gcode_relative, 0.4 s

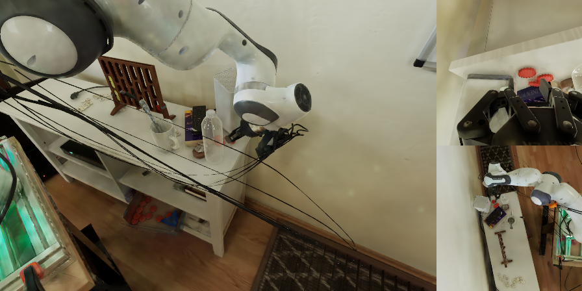R 637 -180 30, 4 66 -75, -100 6 0, 49. Camera 182 -577 570, 50 52 -70, 69 -72 -4

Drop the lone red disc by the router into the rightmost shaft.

G91 G1 X0.8 Y1.9 Z-8.4 A0.0 B0.0 C0.0 S48.9
